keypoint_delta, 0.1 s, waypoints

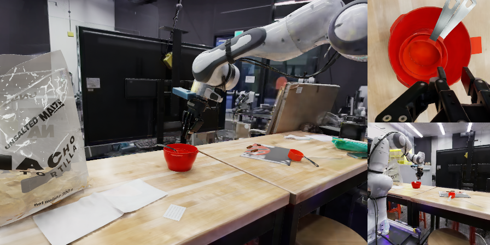R 19 202 858, -29 96 0, -43 -13 89, 28. Camera 330, 1 17 99, 100 -4 0

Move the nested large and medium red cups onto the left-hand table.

R495510495499499505502500496
